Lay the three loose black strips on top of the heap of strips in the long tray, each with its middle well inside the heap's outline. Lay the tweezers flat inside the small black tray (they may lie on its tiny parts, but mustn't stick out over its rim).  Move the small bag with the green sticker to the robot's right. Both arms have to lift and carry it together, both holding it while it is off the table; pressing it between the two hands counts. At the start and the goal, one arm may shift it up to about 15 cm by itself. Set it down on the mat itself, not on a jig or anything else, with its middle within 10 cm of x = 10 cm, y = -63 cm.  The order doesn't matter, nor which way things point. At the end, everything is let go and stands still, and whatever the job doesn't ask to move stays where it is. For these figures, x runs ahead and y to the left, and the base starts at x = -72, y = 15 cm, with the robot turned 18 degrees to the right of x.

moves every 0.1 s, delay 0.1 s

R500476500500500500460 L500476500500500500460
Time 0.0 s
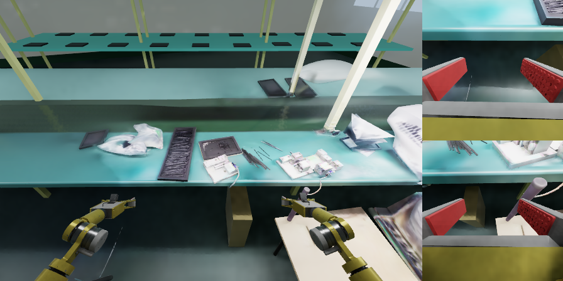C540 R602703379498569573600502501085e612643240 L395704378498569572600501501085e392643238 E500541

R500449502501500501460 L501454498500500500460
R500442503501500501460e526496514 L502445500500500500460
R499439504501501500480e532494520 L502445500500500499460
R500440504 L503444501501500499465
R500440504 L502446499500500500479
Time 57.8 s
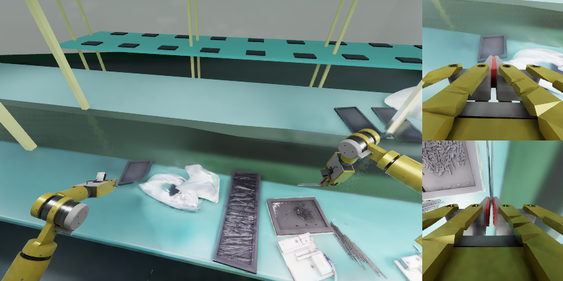C541 R631686382506598518503482598004e650599295 L392669376498569573600501502000e385644245 E500541

R462534459491490501496e501497502
R468530460492492502496e501498501
R476526461492494502496e501498501
R483520468493495501496e500499501
R489514477495497500496e500499501
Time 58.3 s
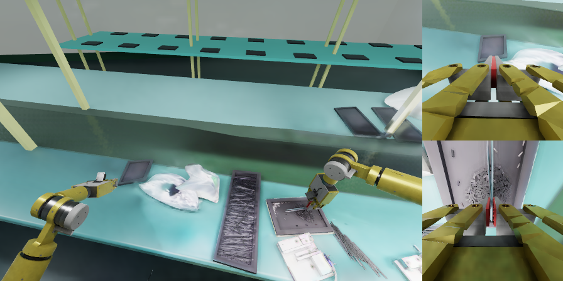C541 R613702361501600503488497599004e651597295 L392669376498569573600501502000e385644245 E500541

R494507487e500499500
R498503495e501500499
hold
hold
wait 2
R500500500500499500516
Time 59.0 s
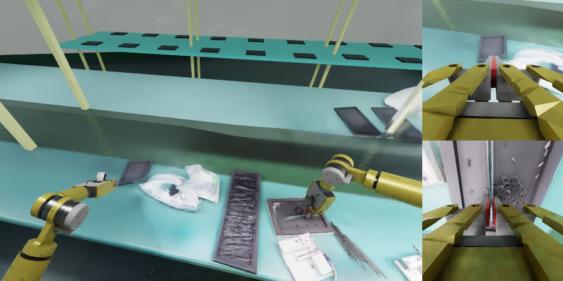C541 R611705356501600500486500599004e650597296 L392669376498569573600501502000e385644245 E500541

R500500500500499500516
R500500500500500500514
hold
hold
hold
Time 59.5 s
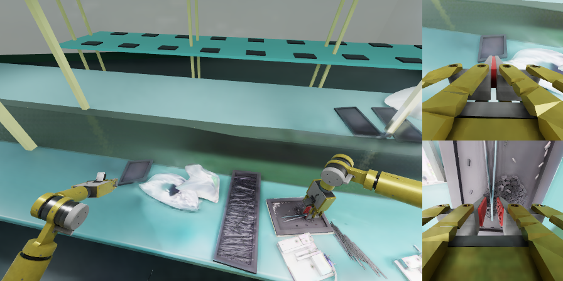C541 R611705356501600500485500599019e651597296 L392669376498569573600501502000e385644245 E500541

hold
R500476500500500500520
R500452500500500500520
R500443503501500500515e508490498
R500444502e505495498
R498469501
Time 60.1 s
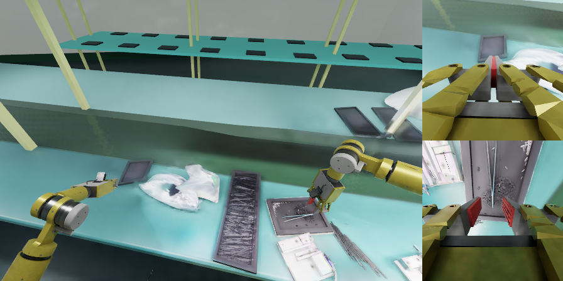C541 R611686356501600500485501599038e654592295 L392669376498569573600501502000e385644245 E500541

R499492502
hold
hold
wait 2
L509504504500503500500e500500502
L534513515500512500500e501499510
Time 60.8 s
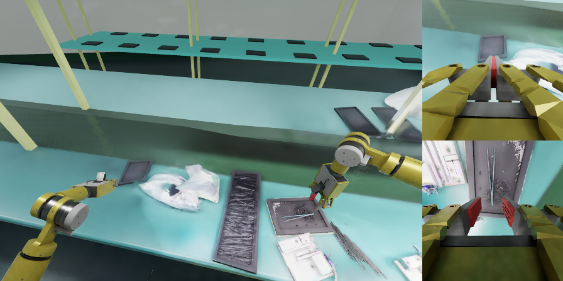C541 R611681356501600500486500599038e654592295 L393669376499569573600501501000e385643246 E500541

L562522527500521499500e504497521
L583526533501527498500e506495530
L592526533503529498500e506493534
L590523529505528497500e507491536
L579519523505523496500e507490533
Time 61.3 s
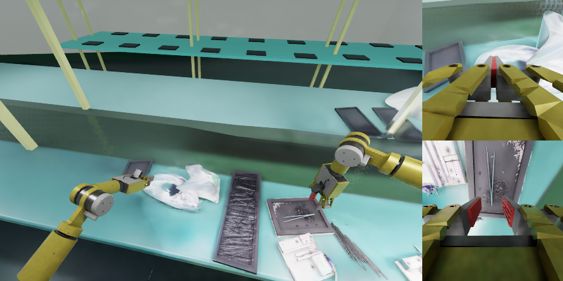C541 R611681356501600500486500599038e654592295 L432682391532566568590500457000e387641258 E500541

L560512521506517496500e506490531
L543508517505512497500e505491524
L523505510503506498500e503494515
L509501505e501497506
hold
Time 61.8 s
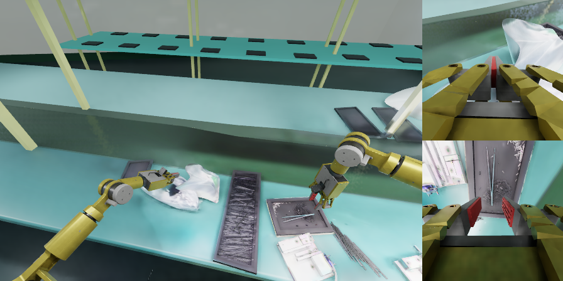C541 R611681356501600500486500599038e654592295 L456687400551558563577501436000e390637270 E500541

hold
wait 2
R496502502500500501500e498503500
R484509508503498503500e493511500
R466516516507495505500e487521499
R449522521509494507500e479532498
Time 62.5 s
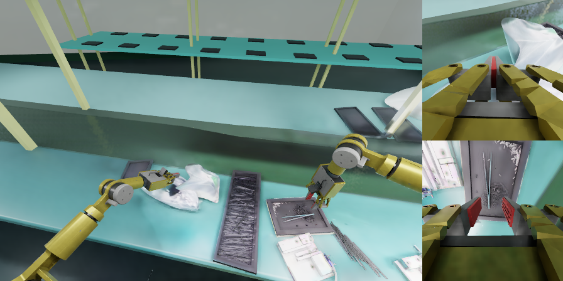C541 R606684359498600504484496599038e652596295 L456687400551558563577501436000e390637270 E500541

R436525524511493509500e472540495
R424525525513493511500e466546489
R416521523515494513500e460550483
R415516520516495514500e457551475
R416511515516496514500e453549469
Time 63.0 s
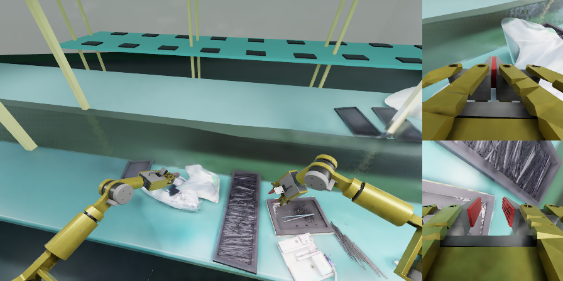C541 R568695373477593528475467591038e635617289 L456687400551558563577501436000e390637270 E500541

R419505513516499514500e448547462
R429500508515501514500e447541457
R441496505515503512500e447535452
R456495501513504509500e450526452
R466494499512505508500e452519453
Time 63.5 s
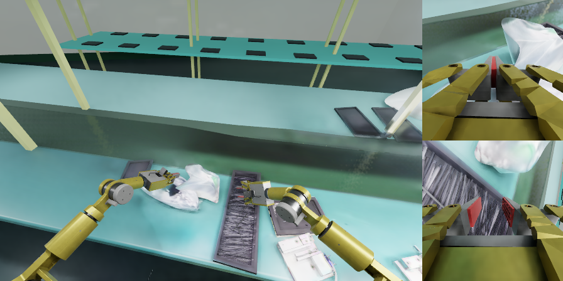C541 R531695380457572554487436575038e608639268 L456687400551558563577501436000e390637270 E500541

R477495497510506506500e456512456
R486497495507506503500e462506463
R492498495506505502500e470502470
R495499495504503502500e478501477
R498500496502502501500e487500487
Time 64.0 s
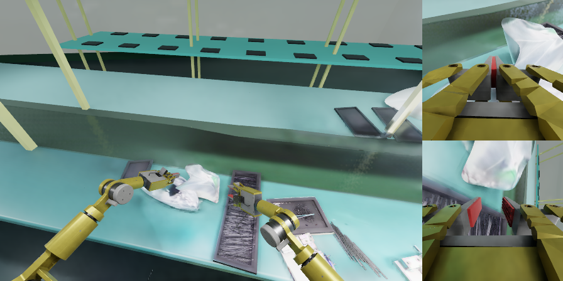C541 R522692379458559569498423564038e589644249 L456687400551558563577501436000e390637270 E500541

Re495500496
hold
hold
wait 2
R497503505 L502503503
R493504510 L505506507
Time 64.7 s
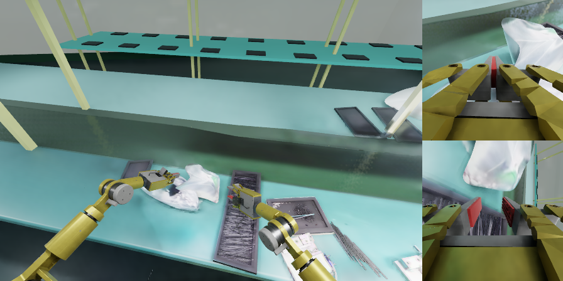C541 R521692379458558570499423563038e586644246 L456687400551558563577501436000e390637271 E500541

R492505510 L507506508
R492504510e513499519 L508506508
R493503509e518500521 L507505507
R496504509 L506505507
R496504508 L505504506
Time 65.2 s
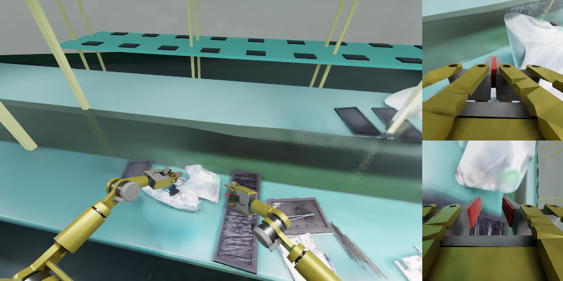C541 R518695384459558570500423564038e589643253 L459691404551558563577501436000e393635275 E500541

R495502507 L505504505
R495502506e510498515 L504504505
R495502506e514498516 L504503504
R498503505 L503503504
R498502504 L503503504
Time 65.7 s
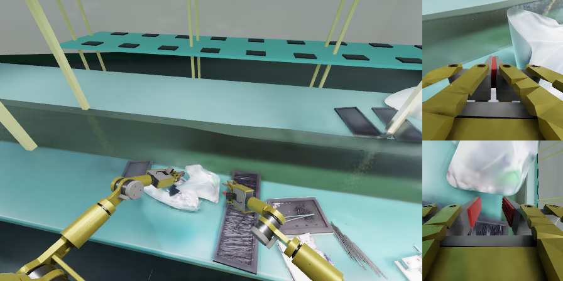C541 R515696387459558570500423564038e591642259 L462693407551558563577501436000e395634278 E500541

R497502504 L503502503
R497501504e508497511 L503502503
R498501504e510497512 L502502503
R499502504 L502501502
R498501503 L502501502
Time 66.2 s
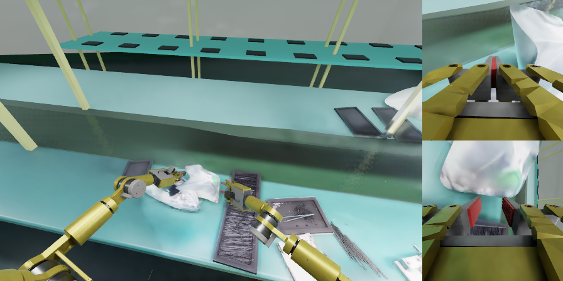C541 R514697389459558570500423564038e592641263 L463694408551558563577501436000e396633280 E500541

R498501502 L502502502
R498500502e507498509 L502502502
R498500502e509497510 L502501502e495497504
R500501503 L501501501e495497504
R499501502 L500502501
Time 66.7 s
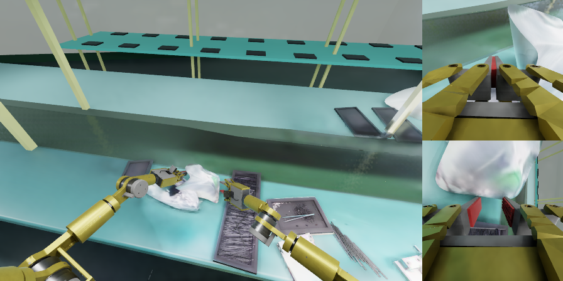C541 R513698390459558570500423563038e594640266 L465695409552558563577500436000e396632281 E500541

R499501502 L502501501
R499501502 L501500502
R499501502e506497508 L501501502
R498500502e507497509 L501501501
R500501502 L501501501
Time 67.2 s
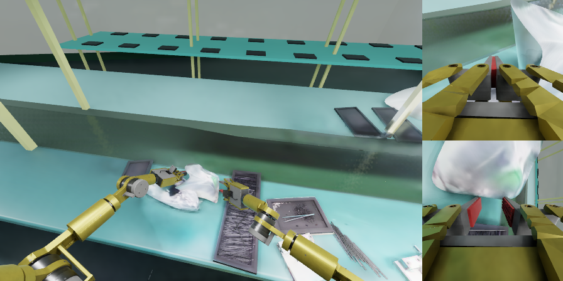C541 R512698391459558570500423564038e594640268 L464696410551558563577501436000e396631283 E500541

R499501501 L502501502
R499501502 L502501502
hold
hold
Le495499502
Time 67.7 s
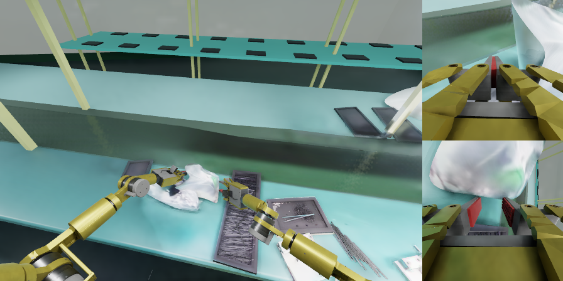C541 R512699392459558570499423563038e595639270 L465696411551558563577501436000e396630283 E500541

Le495499502
hold
hold
hold
hold
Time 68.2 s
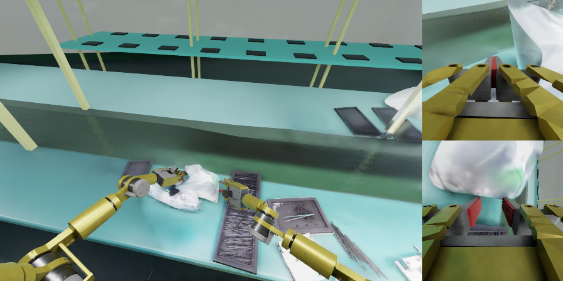C541 R512699392459558570499423563038e594639270 L466696411552558563577501436000e396630284 E500541

R499500500 L501500499
R498500501
R498499501 L502500499
R498499501 L503500499
R497500501 L503500499
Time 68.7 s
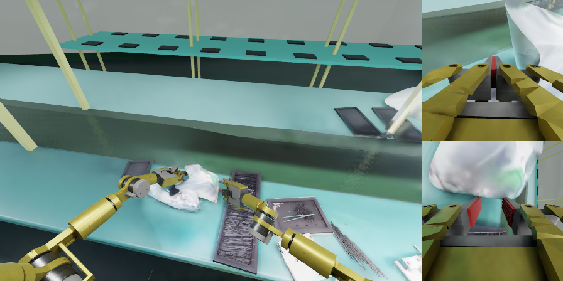C541 R511699392458558570499423563038e594639270 L466696411552558563577500436000e396630284 E500541

R498500500 L502500499
R498500500 L502500498
R498500501 L503500498
R497500501 L503500499
R498500501 L503500499
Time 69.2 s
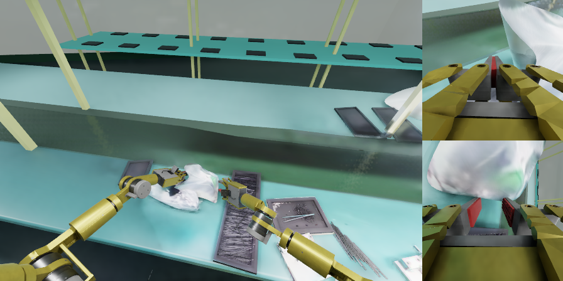C541 R510699392459558570499423563038e593639270 L466696410551558563577501436000e396631283 E500541

R498500501 L503500499
L502500499
R498500501 L502500498
R497499501 L502500498e496500501
R500500500 L500500500
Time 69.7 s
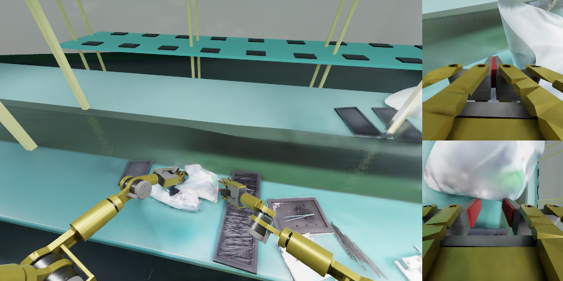C541 R510699393459558570499423563038e592639271 L467696410551558563578501437000e397631283 E500541

R500500500
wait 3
R499499500 L502500499
R498499501 L503499499
R498490500 L502489499
R499480500 L502481499
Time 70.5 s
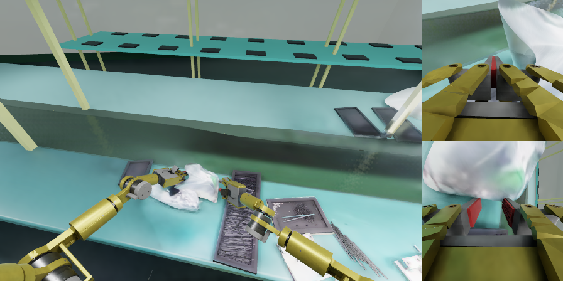C541 R510699393459558570500423564038e592638271 L467695410551558563577501437000e396630284 E500541

R499469501 L502470499
R499461500 L501462499
R498457500 L501458500
R498458501 L501459500
R498475501e507495511 L501477501
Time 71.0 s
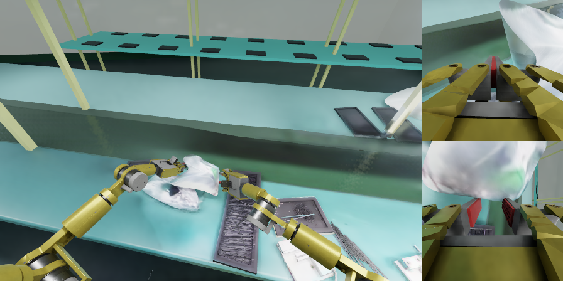C541 R510681393460559570500423564038e596637274 L467677410551559563578501437000e394631283 E500541

R498492501e505497506 L501493501
hold
L502500499
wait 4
B497496495
B495492489
B492488485
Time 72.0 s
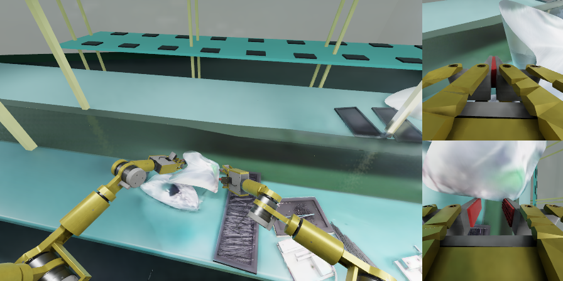C541 R510677394460558570500423564038e598636276 L467673410551558563577501437000e394630284 E500541

B490485482
B489484480
B489484479
B489485479
B489485479
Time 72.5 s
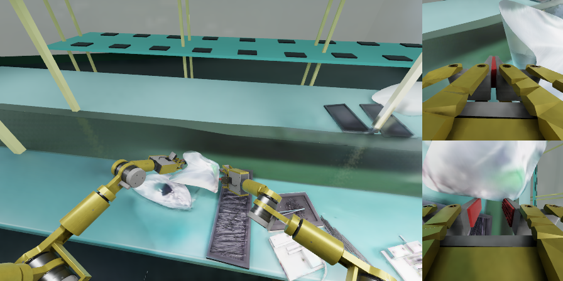C541 R513677393461558571501423564038e599636275 L470673411552558563576501436000e395630285 E500541

B489485479
B489484479
B489484479
B489484479
B489484479
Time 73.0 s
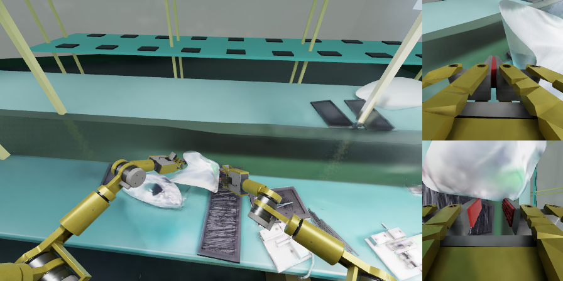C540 R513675395460558571501423564038e599634277 L470671412552558563577501436000e395628286 E500541

B489485479
B489485479
B489485479
B489484479
B489484479
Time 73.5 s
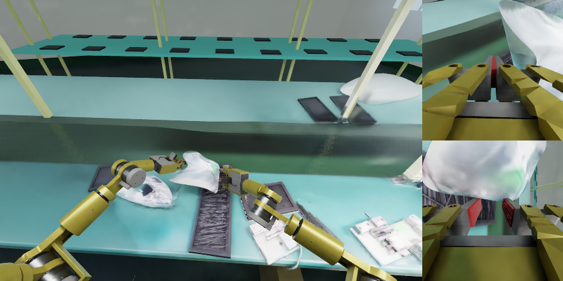C541 R514675393460558571501423564038e601634275 L471671410552558563577501436000e397628284 E500541

B489484479
B489484479
B489484479
B489484479
B489484479
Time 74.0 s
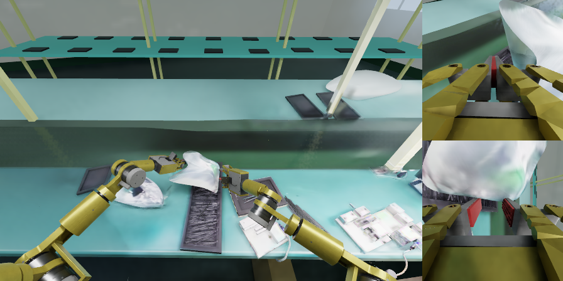C541 R513678390460558571500423564038e599637272 L470674407551558563577501436000e396631281 E500541

B489484479
B489485479
B489485479
B489485479
B489484479
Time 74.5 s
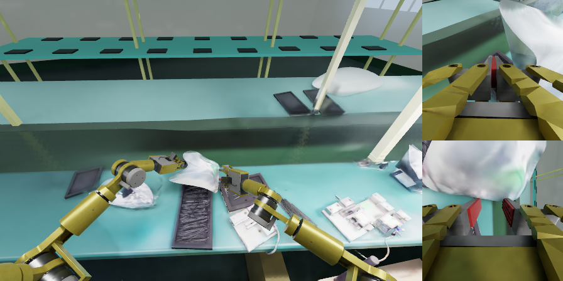C540 R513676395461558571501423564038e599635276 L470672412552558563576501436000e395629287 E500541

B489484479
B489484479
B489484479
B489484480
B489484479
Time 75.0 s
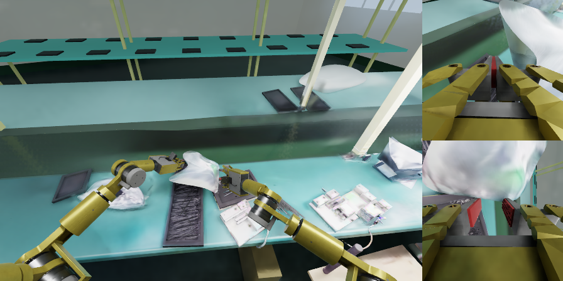C541 R513677392460558571500423564038e599636274 L470673409551558563577501436000e396630283 E500541

B489484479
B489484479
B490484479
B494484479
B499485479
